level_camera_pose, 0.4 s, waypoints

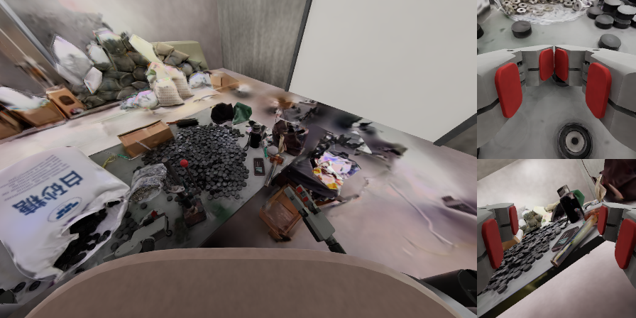R 310 691 379, -39 -10 92, 76 53 38, 106. L -502 801 289, -45 58 68, 85 3 53, 13. Base. Camera 823, -1 75 66, 100 1 0
R577673345461490592576553538106 L374700322455558568585503553013 B500500500

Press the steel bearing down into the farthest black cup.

R578673345461490592576553538106 L377697322457559568586503552054 B500500498
